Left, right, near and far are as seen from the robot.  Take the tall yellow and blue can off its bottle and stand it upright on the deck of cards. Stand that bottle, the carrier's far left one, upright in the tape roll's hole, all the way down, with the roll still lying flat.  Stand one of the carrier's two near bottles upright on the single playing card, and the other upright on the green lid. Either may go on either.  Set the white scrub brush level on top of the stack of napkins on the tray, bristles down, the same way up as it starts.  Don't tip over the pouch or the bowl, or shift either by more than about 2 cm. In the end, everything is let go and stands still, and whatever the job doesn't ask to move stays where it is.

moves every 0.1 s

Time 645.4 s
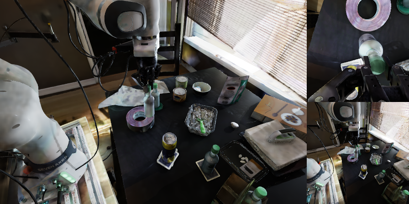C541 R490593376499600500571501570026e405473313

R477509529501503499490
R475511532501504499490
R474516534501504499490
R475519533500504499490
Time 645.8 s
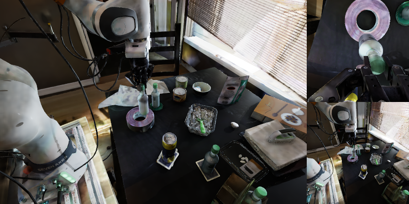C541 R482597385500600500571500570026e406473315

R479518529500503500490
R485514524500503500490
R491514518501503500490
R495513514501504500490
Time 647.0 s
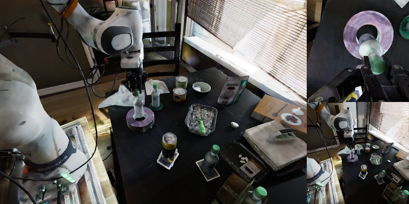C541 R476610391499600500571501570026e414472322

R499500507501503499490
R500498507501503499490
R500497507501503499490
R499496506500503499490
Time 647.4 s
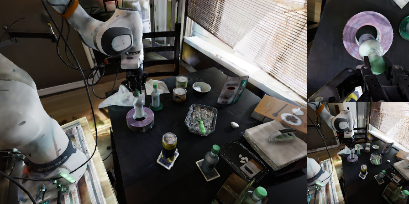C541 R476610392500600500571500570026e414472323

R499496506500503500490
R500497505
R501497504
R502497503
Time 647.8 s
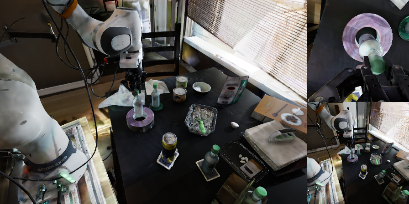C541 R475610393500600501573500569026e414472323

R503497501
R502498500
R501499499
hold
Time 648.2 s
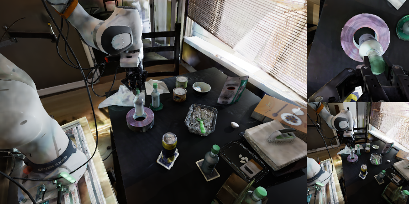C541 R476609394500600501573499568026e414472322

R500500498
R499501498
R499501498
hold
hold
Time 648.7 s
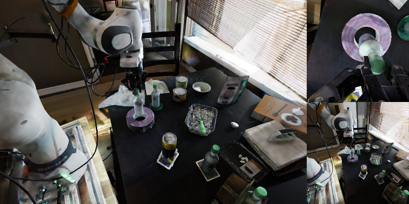C541 R475610393500600500573500568026e414472322

hold
hold
hold
R500512500
R500521500
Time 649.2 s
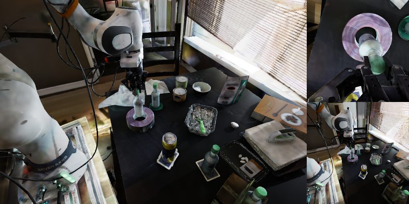C541 R475610393499600500573500569026e415472323

R500527500
R502523502
R502522502
R503519502502501498490
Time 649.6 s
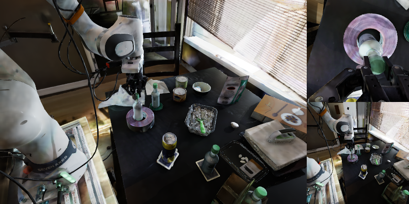C541 R474617393498600498572503569026e420473327

R503517502502501497490
R503516501502501497490
R503514501502501498490
R502513500502501498490
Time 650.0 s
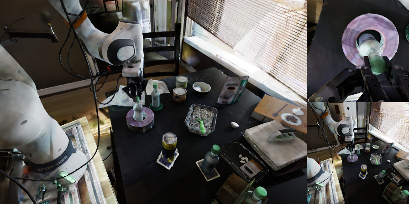C541 R474620393498600498572503569026e423474329

R503512500503502498490
R503512500503502498490
R503509499502501498490
R503507499502501498490
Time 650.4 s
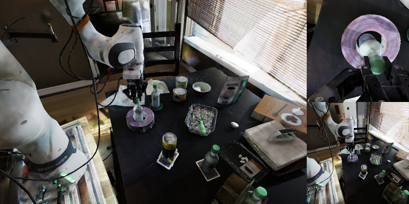C541 R474624393498600498572503569026e426474331

R503504499502501497490
R504502500503501497490
R504501500503501497490
R503501499502501498490
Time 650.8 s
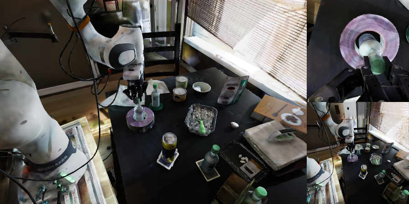C541 R475624394499600499572501569026e426475331

R501502498
R499502497
R498501499
hold
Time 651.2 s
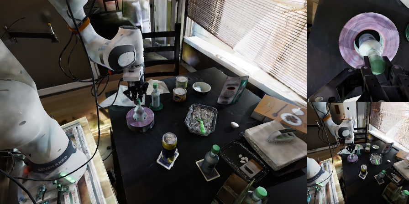C541 R475625393500600500573500568026e426475331

hold
hold
hold
hold
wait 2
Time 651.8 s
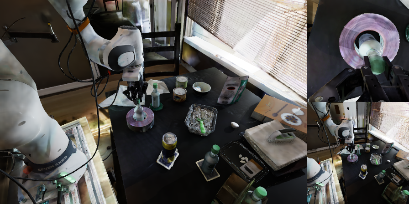C541 R475625393500600500573500568026e426475331

R501499500500500500524
R501499500500500500524
R501474500500500500524
R500450500500500500516
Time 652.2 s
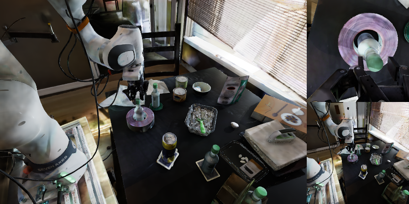C541 R476622394501600500573499568047e425474330

R498453499500500500506
R496464499
R492482497
R490496496499498504500
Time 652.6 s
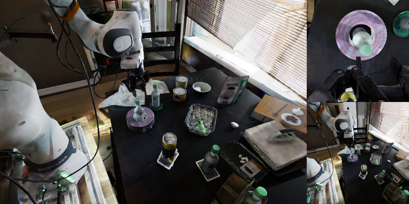C541 R478611394504600501574496567050e416473324

R489503496499498505500
R489505497499498505500
R492503499500498504500
R494502501
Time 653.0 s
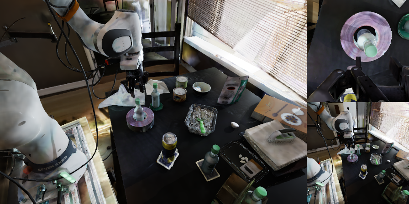C541 R476612393501600500573499568050e415473324

R497501501
hold
hold
hold
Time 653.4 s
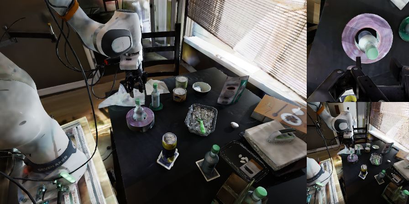C541 R475612393500600500573500569050e415473324

hold
hold
hold
hold
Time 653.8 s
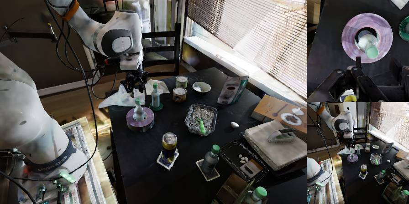C541 R475612393500600501573500569050e415472324

hold
hold
hold
hold
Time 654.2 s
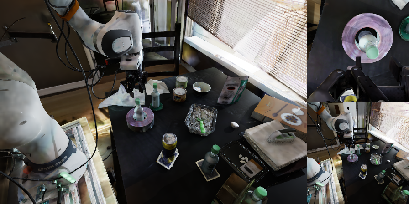C541 R475612393500600500573500569050e416473324

hold
hold
hold
hold
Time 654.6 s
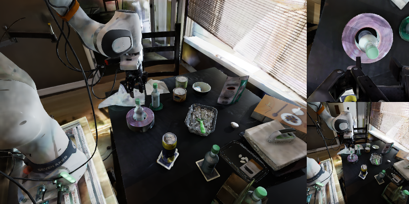C541 R475612393500600500573500569050e416473324

hold
hold
hold
hold
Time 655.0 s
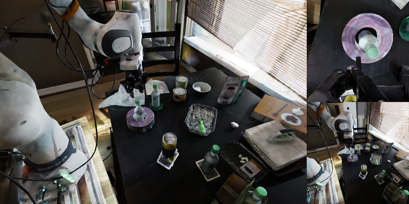C541 R475612393500600500573500569050e416473324

done
